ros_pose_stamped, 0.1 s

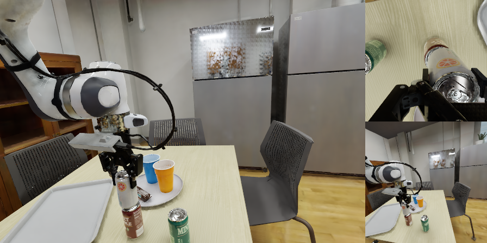R 424 12 183, 0 0 -100, 8 100 0, 59. Camera -16 -327 485, 93 30 -24, 28 -96 -8
pose: {position: {x: 0.4236, y: 0.0118, z: 0.1834}, orientation: {x: -0.042, y: -0.999, z: -0.002, w: 0.001}}
gripper: {position: 0.0586}

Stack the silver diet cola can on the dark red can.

pose: {position: {x: 0.4244, y: 0.0126, z: 0.1827}, orientation: {x: -0.046, y: -0.999, z: 0.001, w: 0.000}}
gripper: {position: 0.0868}
